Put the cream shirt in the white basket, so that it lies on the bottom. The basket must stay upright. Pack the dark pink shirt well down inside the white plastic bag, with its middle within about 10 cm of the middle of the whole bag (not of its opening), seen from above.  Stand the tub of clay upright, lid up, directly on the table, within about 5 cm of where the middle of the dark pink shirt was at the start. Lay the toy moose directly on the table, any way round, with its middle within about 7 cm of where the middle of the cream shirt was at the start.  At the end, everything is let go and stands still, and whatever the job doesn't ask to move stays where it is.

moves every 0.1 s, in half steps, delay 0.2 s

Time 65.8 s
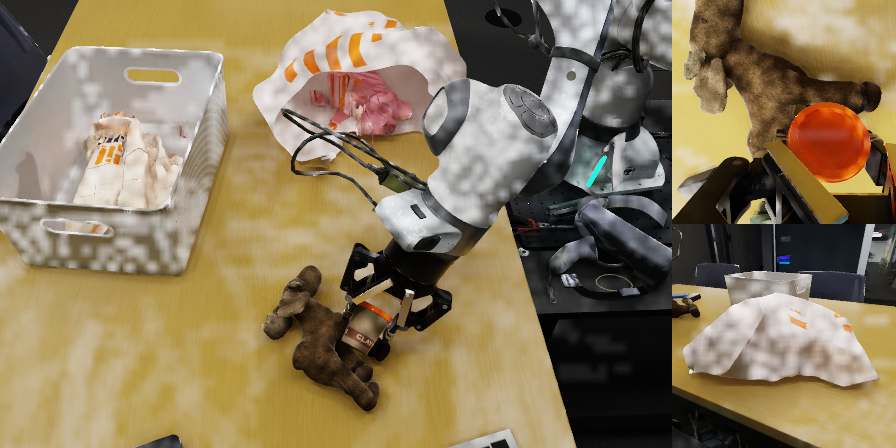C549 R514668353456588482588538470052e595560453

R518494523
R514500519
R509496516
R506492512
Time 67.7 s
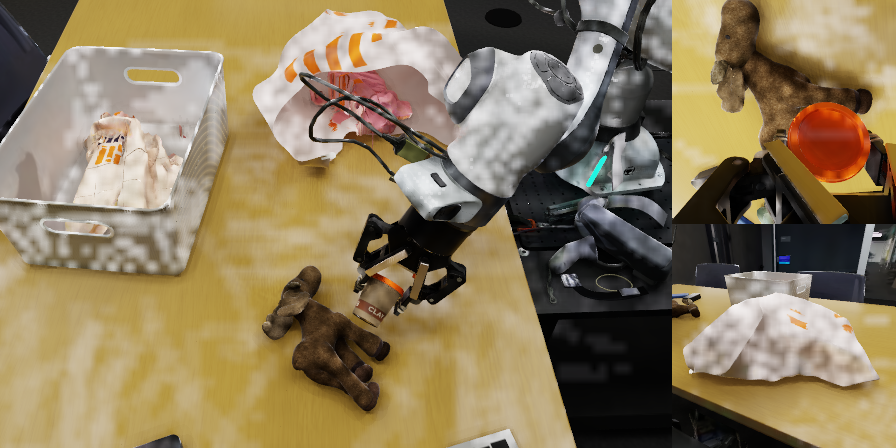C549 R517665358455588485587539471052e601556456

R482502558527498482490
R482504568533498481490
R486504551526498484490
R482504553528498481490
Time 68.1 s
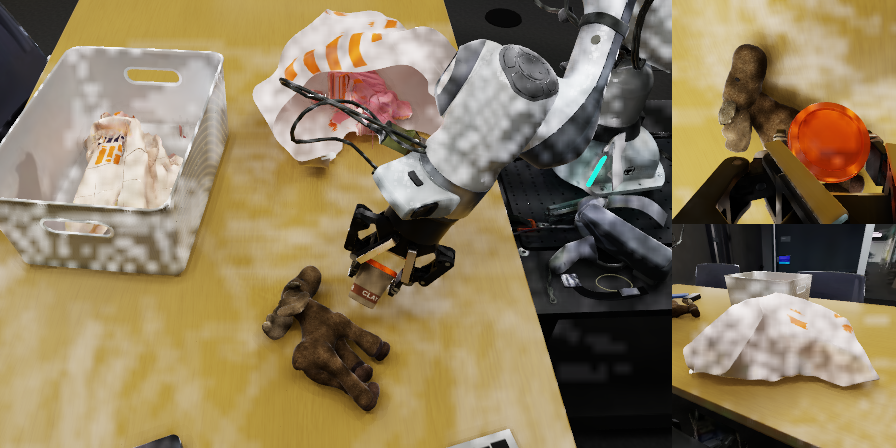C549 R516667369464593500591535477052e600556457

R481510562532500478490
R482508546525500481490
R477510550528500481490
R476512559532500478490
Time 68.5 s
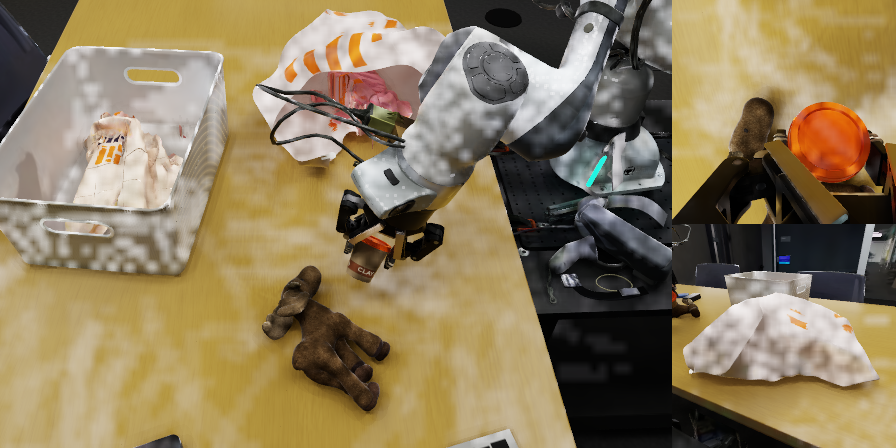C549 R514667380473595515594529483052e599557457

R478510546525500481490
R473512552526500479490
R471514563530502477490
R473510549524502483490
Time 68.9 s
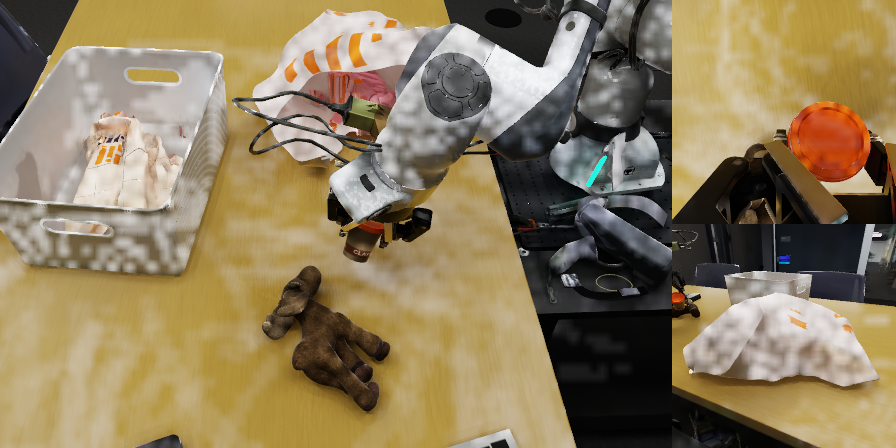C549 R513669389482594530597523487052e594559456

R470512554528502481490
R467512565534500480490
R469510552527500485490
R463512557532500486490
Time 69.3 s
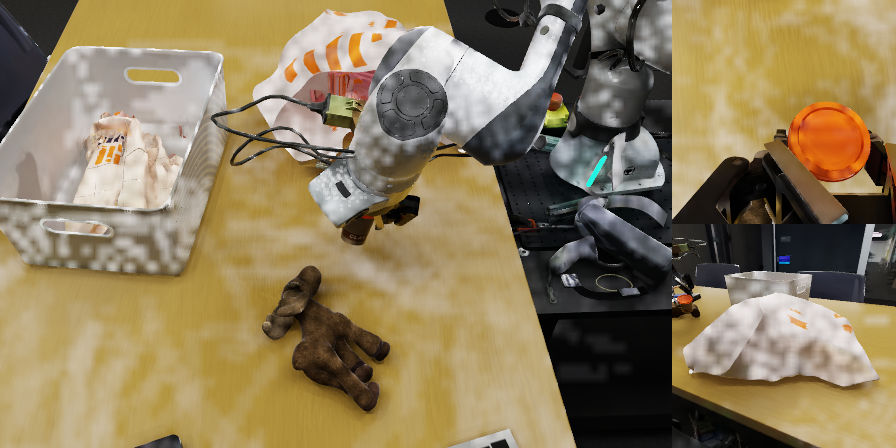C549 R512670400493590544599512489052e589562455

R462514566537500485490
R462522569540498484490
R461532560537498485490
R464530538527498489490
